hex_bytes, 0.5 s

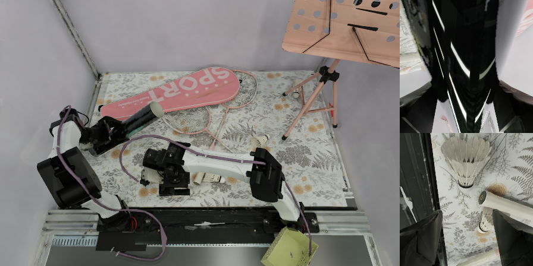R -79 857 287, -14 99 -1, -6 0 100, 63. L -325 819 490, 48 77 41, -34 -27 90, 66. Camera 955, -2 86 51, 100 3 0

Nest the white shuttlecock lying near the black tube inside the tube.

84B7EDA66800800800478800800800800800800B64
